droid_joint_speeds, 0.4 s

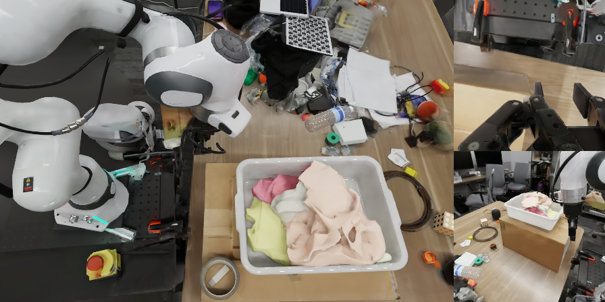R joints 6 -28 5 -153 6 112 -2, 297 73 340, -23 3 -97, -17 98 7, 34. Camera 357 -295 1008, 3 46 -89, 100 -4 1

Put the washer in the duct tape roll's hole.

[0.16, 0.53, 0.26, 0.03, 0.41, 0.19, 0.66, 0.63]
